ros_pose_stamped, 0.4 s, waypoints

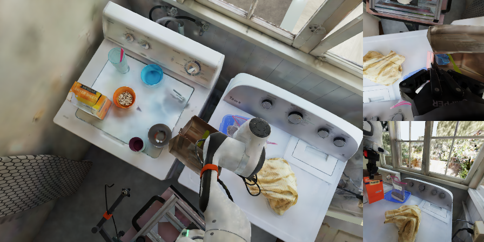R 198 -365 279, -4 22 -98, 99 15 -1, 4. Camera 279 -180 1375, 14 -14 -98, -71 -71 0
pose: {position: {x: 0.1978, y: -0.3646, z: 0.2792}, orientation: {x: -0.648, y: -0.753, z: -0.069, w: 0.088}}
gripper: {position: 0.0036}

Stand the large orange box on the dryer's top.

pose: {position: {x: 0.0953, y: -0.3283, z: 0.2653}, orientation: {x: -0.629, y: -0.771, z: -0.065, w: 0.077}}
gripper: {position: 0.0001}
